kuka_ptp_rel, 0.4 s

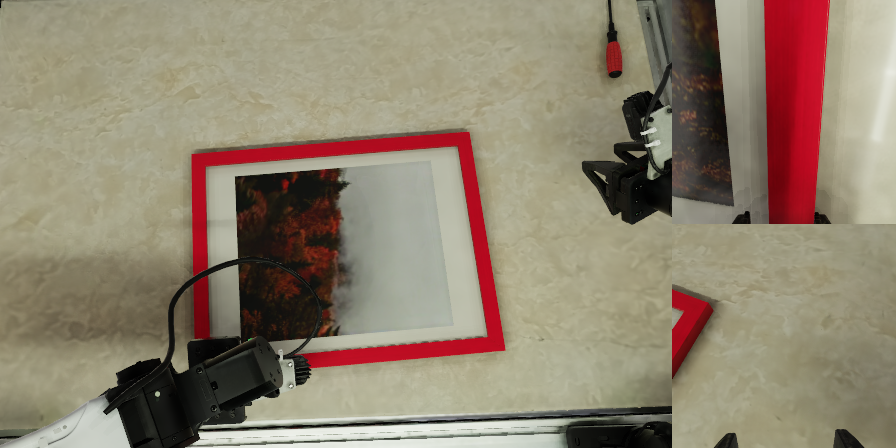R joints -2 81 46 -12 -20 -20, 377 -356 126, 65 32 -69, 44 -90 0, 50. L joints -67 90 46 -35 -8 21, 132 145 30, 20 -13 -97, -98 -5 -19, 30. Camera 141 9 758, 25 -1 -97, -4 -100 0

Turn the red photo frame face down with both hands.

R: PTP_REL {A1 -2.75, A2 6.73, A3 -10.36, A4 27.96, A5 -18.85, A6 -17.59}
R: GRIP(50.4)
L: PTP_REL {A1 3.27, A2 -1.83, A3 5.75, A4 -8.72, A5 4.77, A6 2.74}
L: GRIP(7.3)
